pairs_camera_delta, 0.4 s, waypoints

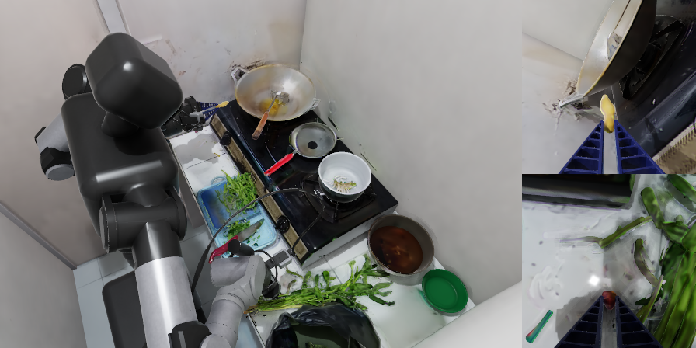R 38 337 1074, 36 32 87, 57 67 -48, 14. L -162 -244 1253, 83 -37 42, 18 89 43, 12. Camera 1081, 0 -58 -81

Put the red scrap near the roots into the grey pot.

R: position x=+0 y=+0 z=+0 rotation rx=+0.0 ry=+0.1 rz=+0.0 grip=-6 | L: position x=+83 y=-14 z=-69 rotation rx=-14.2 ry=+19.5 rz=-4.0 grip=-6
